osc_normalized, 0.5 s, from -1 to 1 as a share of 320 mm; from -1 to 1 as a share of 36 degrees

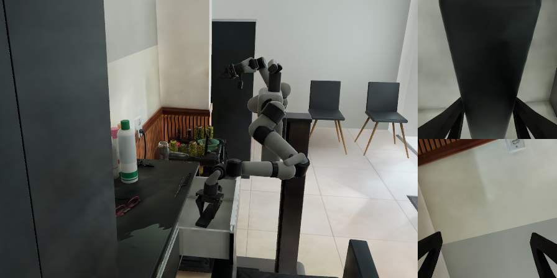R 278 -248 519, 93 1 -36, 10 96 28, 89. L 241 510 92, 9 20 -98, -98 20 -5, 49. Camera 54 1790 891, 13 -93 -34, -99 -14 0

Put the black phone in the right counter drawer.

[0.000, 0.000, 0.000, 0.000, 0.000, 0.000, -0.98, 0.001, -0.007, -0.125, 0.005, 0.048, 0.016, 0.87]
